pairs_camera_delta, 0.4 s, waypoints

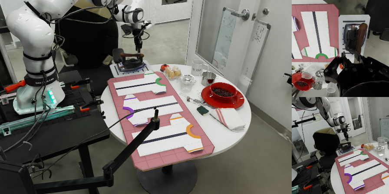R -53 -318 1644, -2 81 58, -29 -56 78, 44. Camera 894, 0 -81 -59

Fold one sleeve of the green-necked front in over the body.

position x=+66 y=+53 z=-10 rotation rx=+0.9 ry=-0.1 rz=-1.0 grip=+1
